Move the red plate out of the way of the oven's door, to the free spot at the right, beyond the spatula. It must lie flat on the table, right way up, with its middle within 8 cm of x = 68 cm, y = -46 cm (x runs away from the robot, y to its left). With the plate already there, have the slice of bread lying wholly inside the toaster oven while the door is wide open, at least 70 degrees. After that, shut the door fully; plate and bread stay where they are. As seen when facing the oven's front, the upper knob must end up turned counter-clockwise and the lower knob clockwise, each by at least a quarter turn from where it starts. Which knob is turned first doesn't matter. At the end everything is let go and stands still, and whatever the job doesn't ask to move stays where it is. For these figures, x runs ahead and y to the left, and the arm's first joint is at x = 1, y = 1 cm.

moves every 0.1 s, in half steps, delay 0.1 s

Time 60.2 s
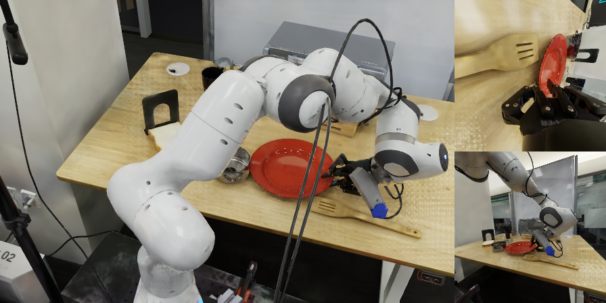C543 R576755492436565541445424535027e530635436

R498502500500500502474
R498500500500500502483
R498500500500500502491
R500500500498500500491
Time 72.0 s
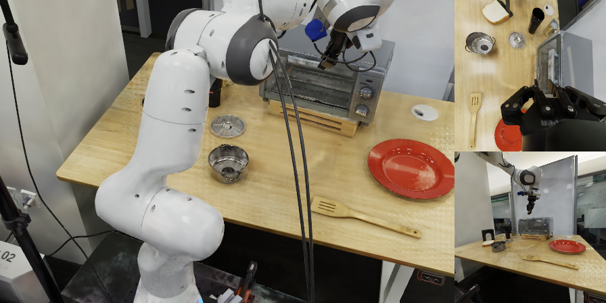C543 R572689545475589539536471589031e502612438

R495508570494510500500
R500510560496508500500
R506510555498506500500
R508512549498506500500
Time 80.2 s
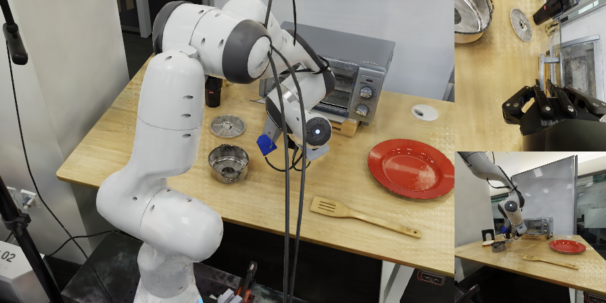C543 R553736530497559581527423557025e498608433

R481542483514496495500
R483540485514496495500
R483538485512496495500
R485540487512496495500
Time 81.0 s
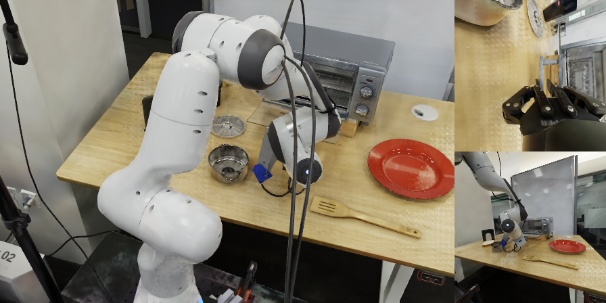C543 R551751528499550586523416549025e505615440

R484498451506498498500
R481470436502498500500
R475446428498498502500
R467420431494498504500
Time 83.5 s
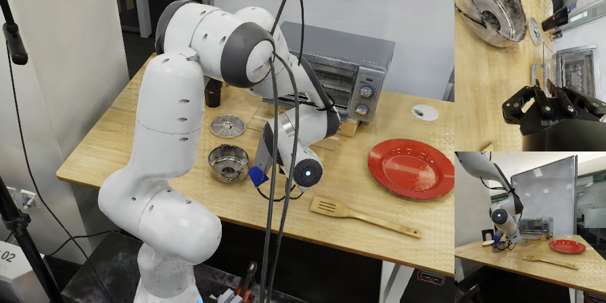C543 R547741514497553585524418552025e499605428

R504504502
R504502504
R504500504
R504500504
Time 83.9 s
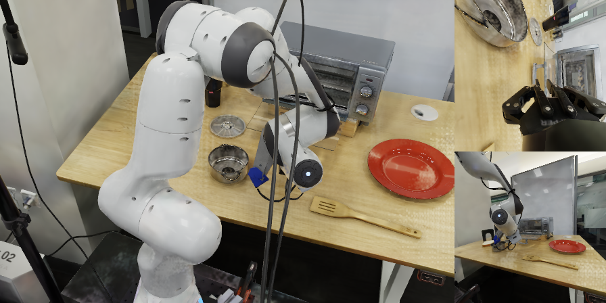C543 R547741514496553585524418553025e499605428

hold
R498486498498492494540
R493470491497484490540
R487448485493472481540
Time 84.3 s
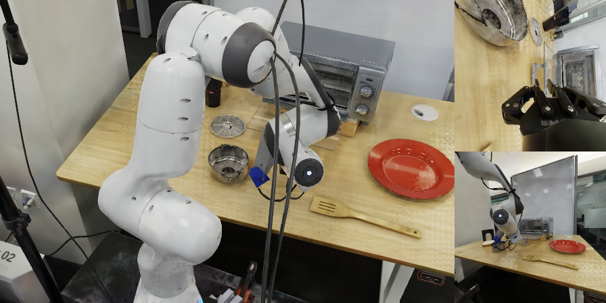C543 R546741515494554584521418554036e499604428

R485426479492464477540
R482410475492460475540
R478402474492458473534
R468410476490458473525
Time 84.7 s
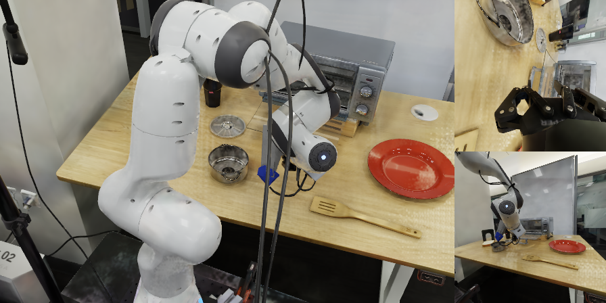C543 R545734513485559579502420560067e496602424

R456422475490458473516
R439440480490458473508
R427456483490456475500
R417468488488456475500
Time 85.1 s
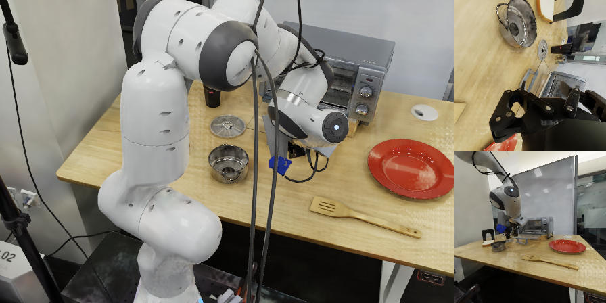C543 R541724512475567570474426561087e490597416

R415476490488454475500
R414478492488456473500
R416478492488456473500
R416478492488456473500
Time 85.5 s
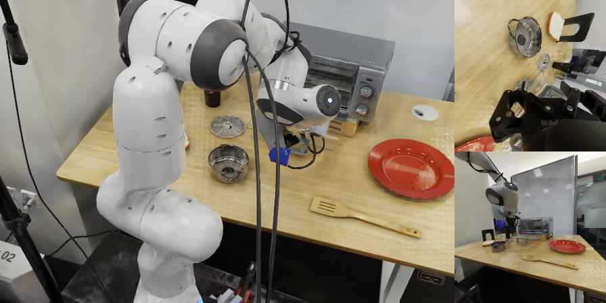C543 R532722513470574560453434558087e487596413

R416478492490454473500
R419478490490454475500
R419480490490456475500
R421482488488456473500
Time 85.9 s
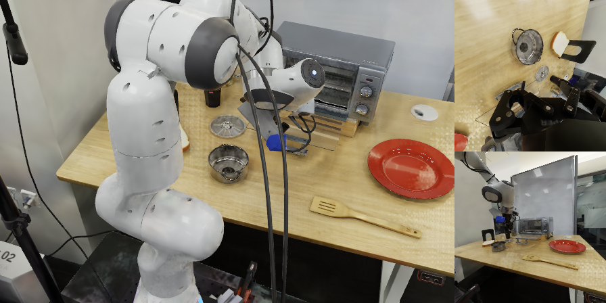C543 R521719514467582548431445547087e483595411

R421482490490456473500
R421482490490456473500
R420484492490456473500
R418490496490456473500
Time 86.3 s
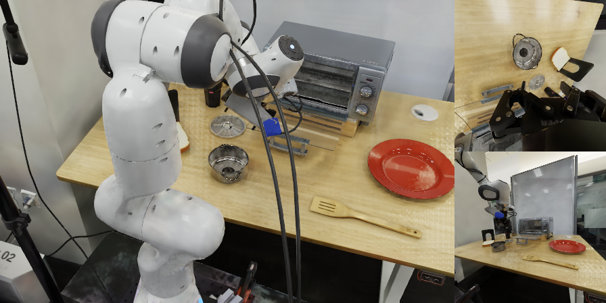C543 R510717516470589533413460530087e479594409

R416494500490454473500
R411502508488454475500
R409506513488454475500
R408512521490456475500
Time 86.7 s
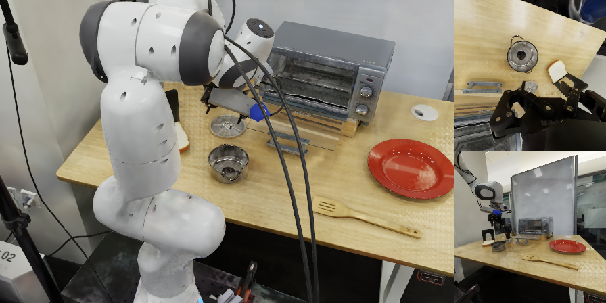C543 R497717517476595521404474509087e476594409

R408518525490458477500
R432520523491468483500
R434524525491470483500
R434528529489468483500
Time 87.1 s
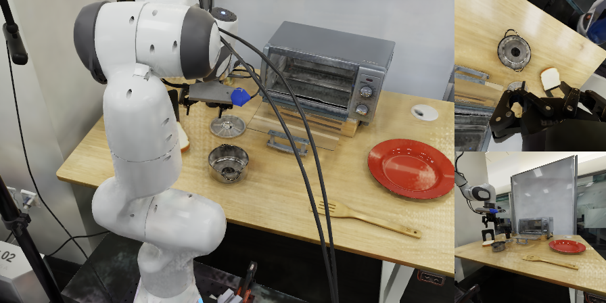C543 R485719520484598512402485491087e475594413

R442524524491472485500
R432526527489470485500
R426526527489466483500
R438522522489472485500
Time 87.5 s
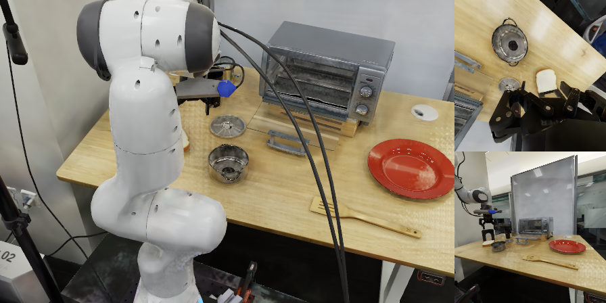C543 R477722524491599508403493478087e474596418

R443536518489476487500
R453546515489480491500
R461552511489484491500
R465550511490486493500
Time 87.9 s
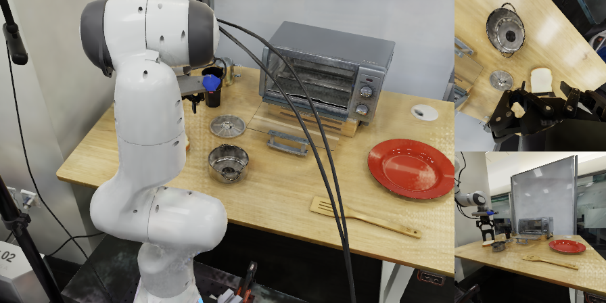C543 R468726528498600505406499466087e474598424

R475538508492490495500
R484532505494494498500
R490528501
R494526500
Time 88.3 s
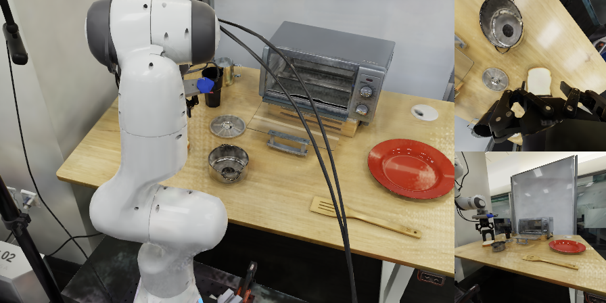C543 R465732530500600502408500461087e474601430

R492526499
R492526499
R492524499
R492524499
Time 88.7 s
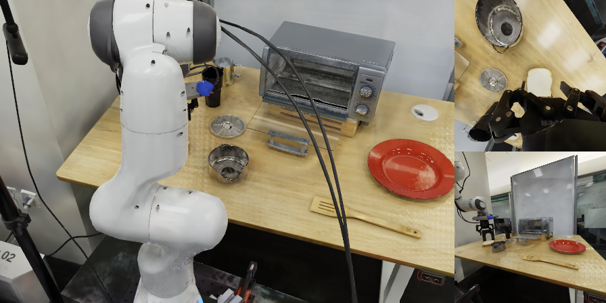C543 R464735530500600501408500461087e474602432

R494520500
R496514498
R496510498
R496506498
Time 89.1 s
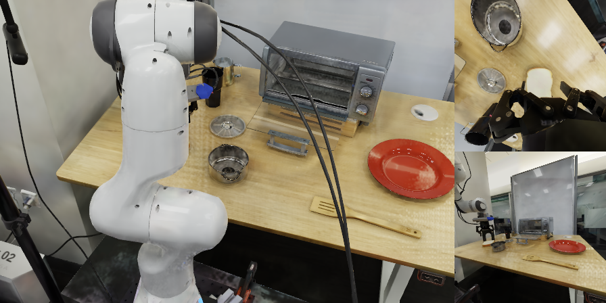C543 R464737531500600501408500461087e475603434

R496504496
R496504496
R498504496
R500502496
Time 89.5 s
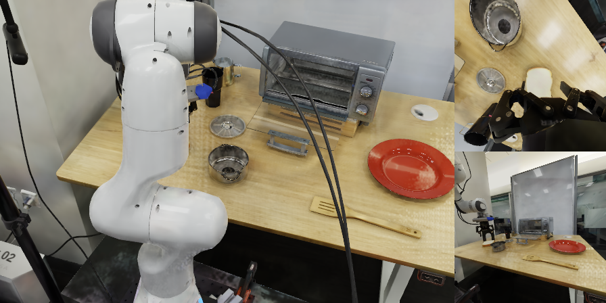C543 R463738531500600501408500461087e474603434

R502502496
R502500496
hold
hold
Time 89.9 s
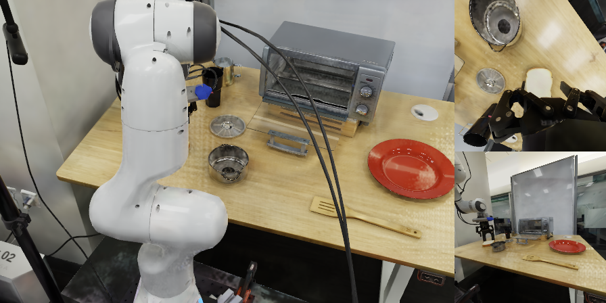C543 R463738530500600501408500461087e474604435

hold
R502522494
R503544490
R503560488
R503564488500502500500
R503558490
R501544492
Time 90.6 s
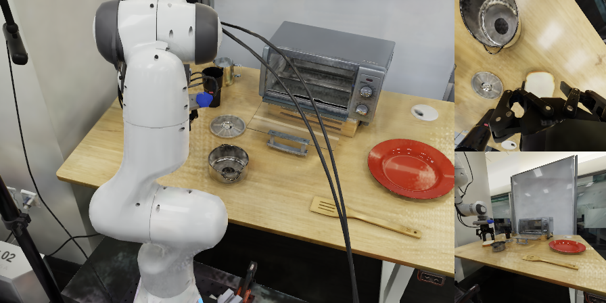C543 R464745529500600500408500461087e475605438

R500532494
R500524496
R500520496
R500520494
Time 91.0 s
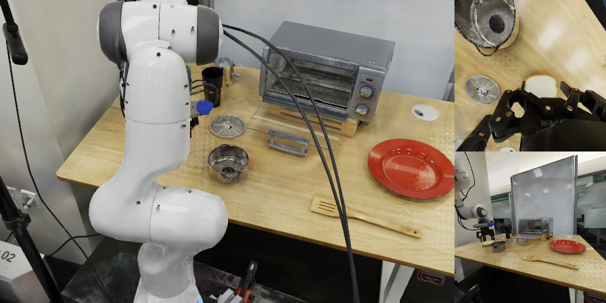C543 R464751528500600500408500461087e475608441

R500520494
R500522494
R500516494
R500512496
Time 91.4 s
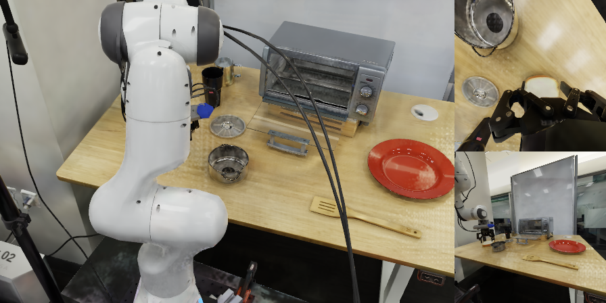C543 R464754528500600500408500461087e475609443

R500506496
R500502496
hold
hold
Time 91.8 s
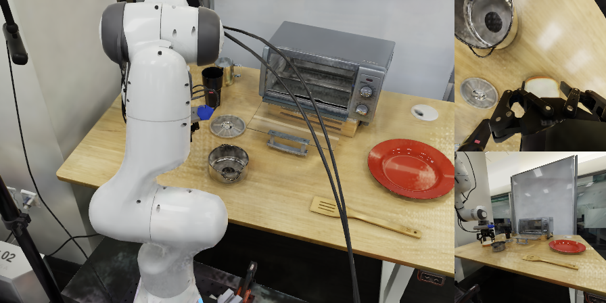C543 R464755528500600500408500461087e475609443

R500500496
R500498496
hold
R500496498
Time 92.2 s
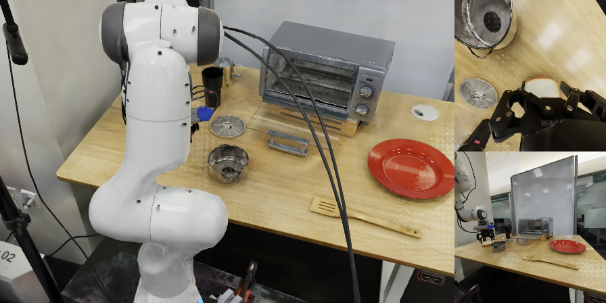C543 R464755528500600500408500461087e475609443

R502496498
R502496498
R502496498
R500496498
R500496498
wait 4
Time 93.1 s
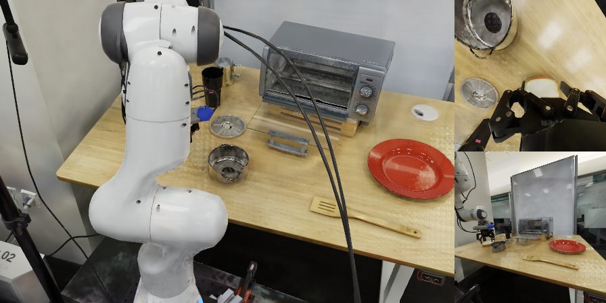C543 R464754527500600501408500461087e475609443

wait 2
R500508502498500500500
R500518504
R500526504
R500532504
R498534504
R495536510
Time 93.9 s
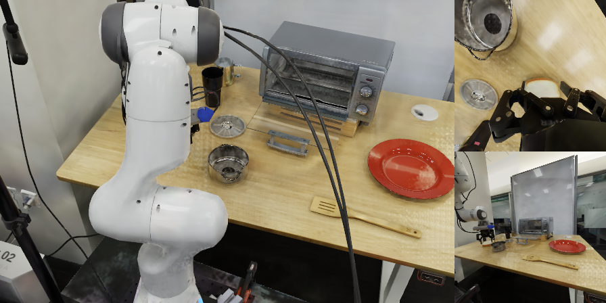C543 R465756527501600500408501461087e475609443

R495534514
R495530516
R495526520
R494524524
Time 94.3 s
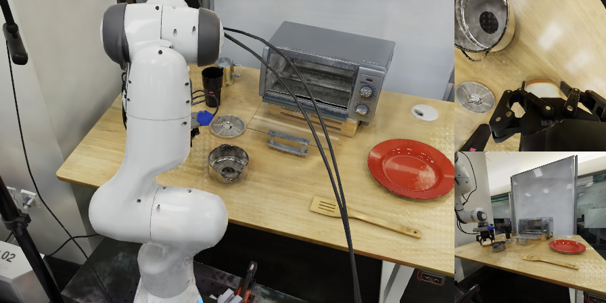C543 R464758526501600500408500461087e475611445

R494522524
R494520524
R496518522
R496516522
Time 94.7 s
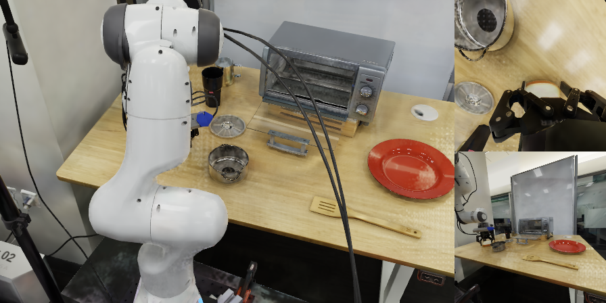C543 R464759527501600500408500461087e475611446

R498516522
R497514518
R497512512
R499506508
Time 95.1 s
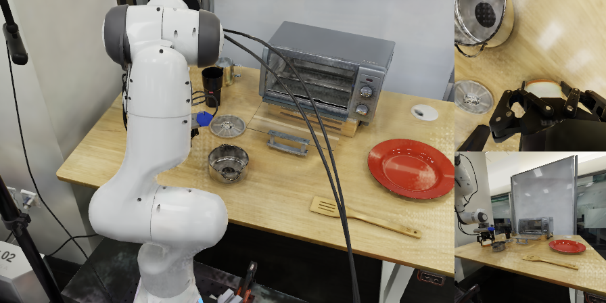C543 R464761528500600500408500461087e475613447

R500502504
hold
R500496498
R500496496
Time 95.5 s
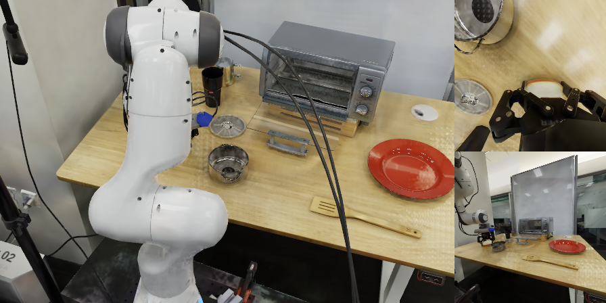C543 R464762530500600500408500461087e475614448

R502496496
R502496496
R502496496
R500496496
R500496496
R500496496
R500496496
R500496496
R500496496
R500496496
R500496496
R500498494
R500498494
R500500494
hold
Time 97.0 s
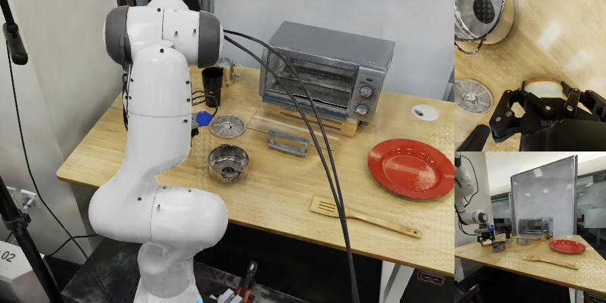C543 R464761529500600500408500461087e475613448

hold
hold
hold
hold
R500500502500502502485
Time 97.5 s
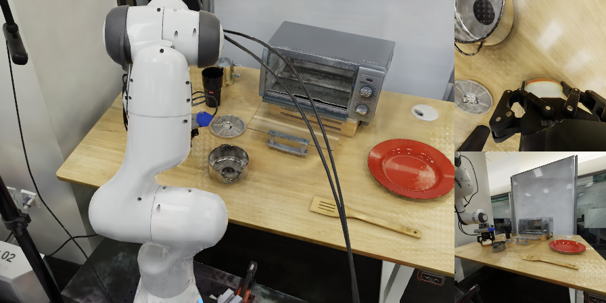C543 R464761529500600500408500461087e475613448

R500500502500502502485
R500500502500502502488
R500500500500500502491
R500500500500500502491
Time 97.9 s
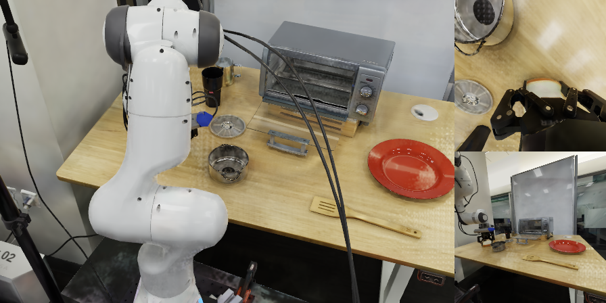C543 R464761529500600500408500461082e475613448

R500500500500500502491
hold
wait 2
R496500500
hold
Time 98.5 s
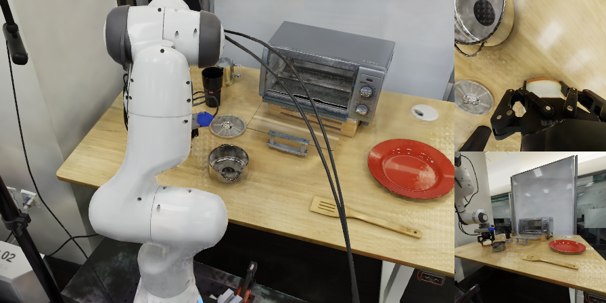C543 R464761529500600500407500462082e476613448

hold
hold
hold
R502492498
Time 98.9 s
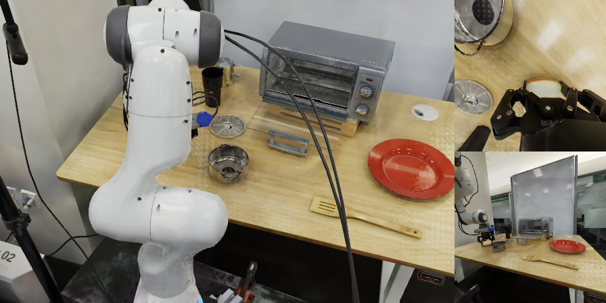C543 R464761529500600500408499462082e476613448

R502482496
R507462488
R509444481
R518416467498502498490
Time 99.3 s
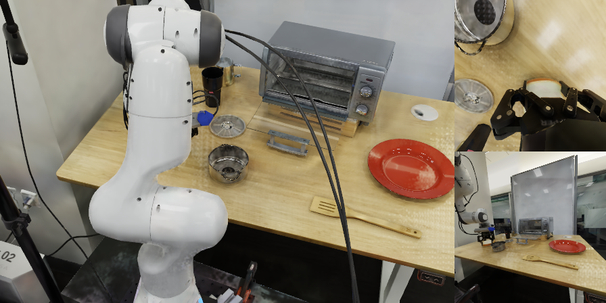C543 R464759529499600500408499461082e476611445

R527394456
R558390444498516498490
R587394436498526498490
R601418437498534498490
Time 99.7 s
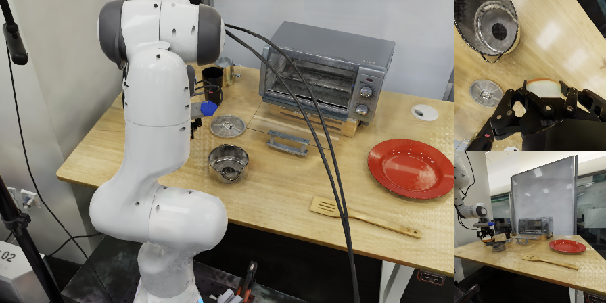C543 R468747525499600500406499465082e476605437

R602438443498534498490
R596456451498534498490
R567472465498526498490
R564474473500528498490
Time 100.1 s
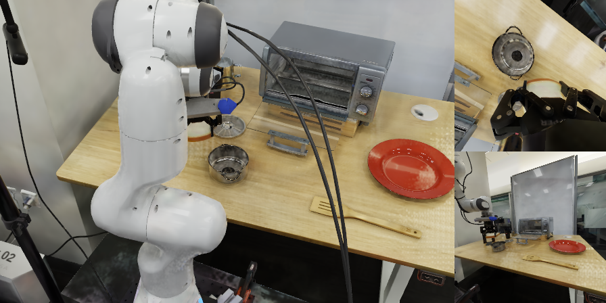C543 R484738518499600500402499481081e477599426

R568472475500530498490
R580468476500536498490
R566472481498530498490
R571474485498530498490
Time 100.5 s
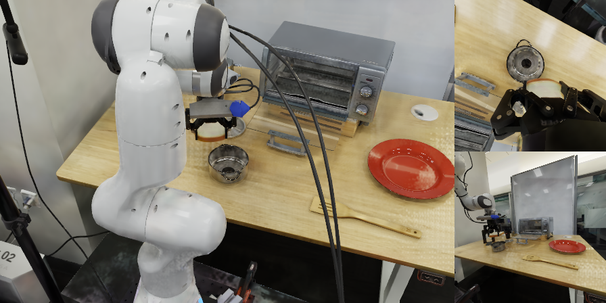C543 R494735514499600500400499493081e478597422

R573476491498530500490
R585476496500532500490
R570480501500526500490
R575482512498526500490
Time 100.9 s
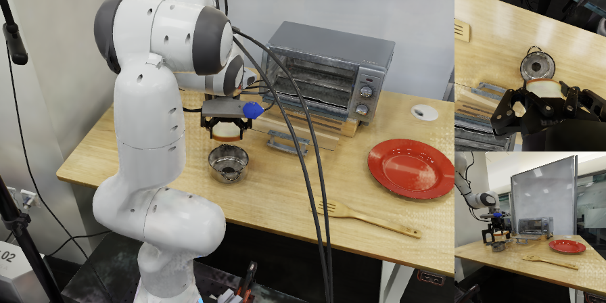C543 R505732511499600500400499506081e480597420

R577484522498526500490
R588486530498528500490
R574492531498524500490
R578500536496524500490
